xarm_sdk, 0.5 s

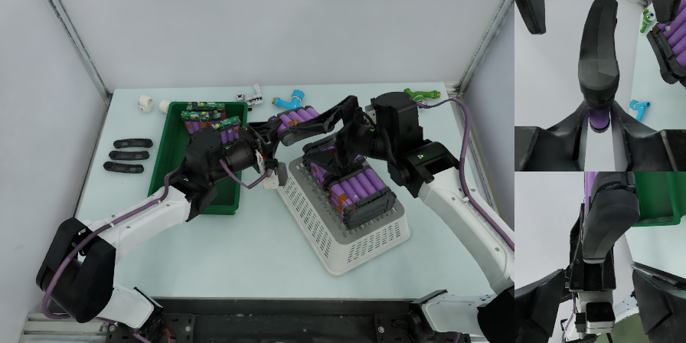R 305 -56 322, 56 72 -41, -32 -28 -91, 72. L 360 4 293, 48 -88 -3, -35 -16 -92, 21. Camera -177 4 963, 54 6 -84, 2 -100 -6
right.set_servo_cartesian([304.6, -56.1, 322.2, -114.4, 4.2, -39.6])
right.set_gripper_position(704)
left.set_servo_cartesian([360.5, 3.6, 292.6, -91.6, -22.6, -150.9])
left.set_gripper_position(207)

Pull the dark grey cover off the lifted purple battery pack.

right.set_servo_cartesian([327.8, -40.4, 314.5, -112.6, 4.9, -37.7])
right.set_gripper_position(702)
left.set_gripper_position(0)
